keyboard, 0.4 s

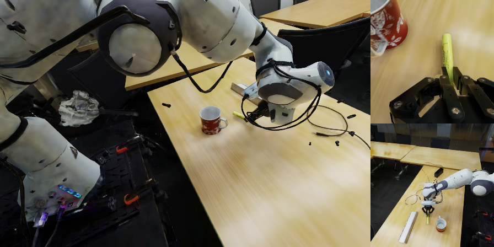R 189 527 565, -38 79 48, 78 -1 62, 15. Camera 558, -12 67 74, 99 17 0

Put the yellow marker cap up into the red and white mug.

> a3 r67 w1 k14 e4 l9 x15
